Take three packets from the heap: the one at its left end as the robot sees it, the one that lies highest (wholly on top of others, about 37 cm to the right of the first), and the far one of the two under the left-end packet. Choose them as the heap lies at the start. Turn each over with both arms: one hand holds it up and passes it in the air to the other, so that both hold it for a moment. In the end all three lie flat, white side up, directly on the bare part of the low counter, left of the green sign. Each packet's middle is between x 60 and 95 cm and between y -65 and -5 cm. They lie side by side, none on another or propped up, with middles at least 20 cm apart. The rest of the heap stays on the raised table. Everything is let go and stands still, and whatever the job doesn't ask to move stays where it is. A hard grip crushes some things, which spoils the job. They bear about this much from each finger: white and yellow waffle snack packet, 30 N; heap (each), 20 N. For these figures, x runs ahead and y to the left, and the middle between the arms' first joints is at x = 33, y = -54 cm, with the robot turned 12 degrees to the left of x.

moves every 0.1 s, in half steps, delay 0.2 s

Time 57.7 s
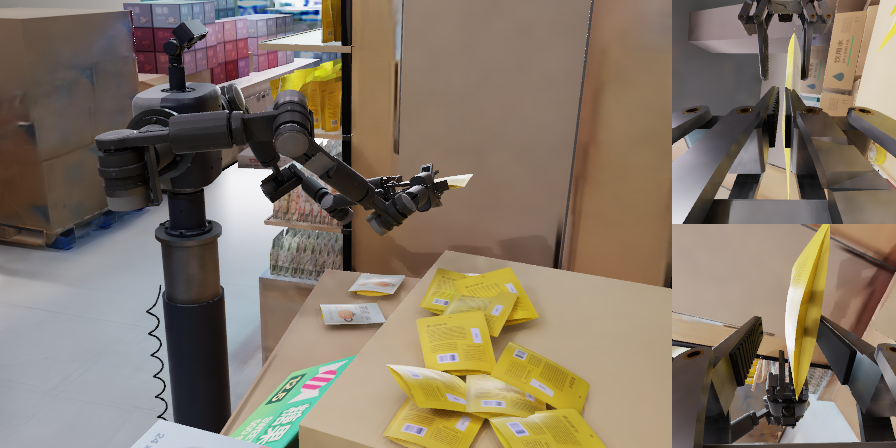C519 R568632710535512593524594478049e475576608 L558635721575465444526594477005e460664842

R501502504e501512492
R501502504e501512489
R504498502
R503500503
R501502504
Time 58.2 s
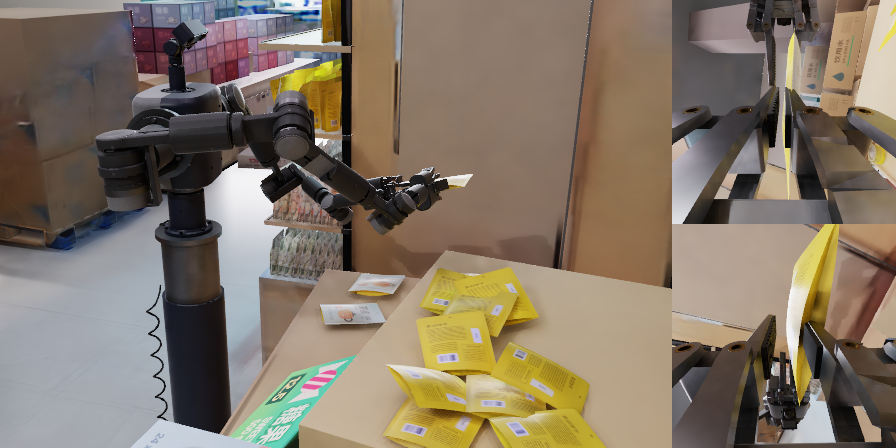C519 R569631712535512593525594478023e475577607 L558635721575465444526594477005e460664842

R501502504
R502500506
R502500506
R500502503500500500484e501510492
R498502501500500500484e500508490
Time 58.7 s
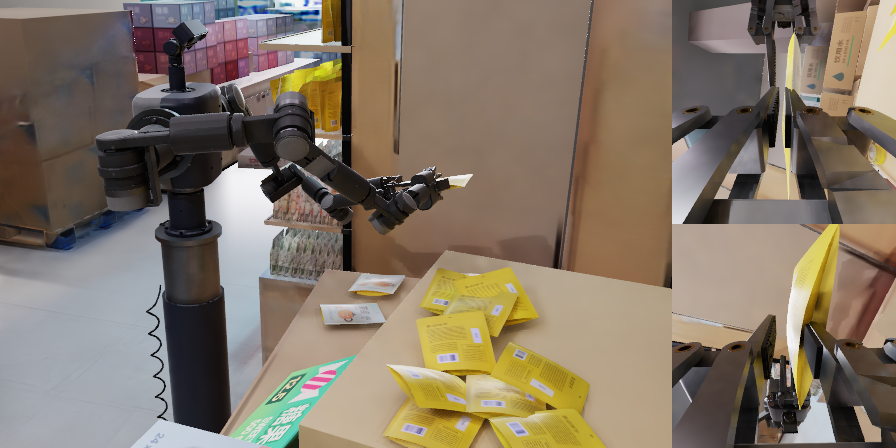C519 R570631712535512593525594478023e475578607 L558635721575465444526594477005e460664842

R503498497503500500489
hold
hold
hold
hold
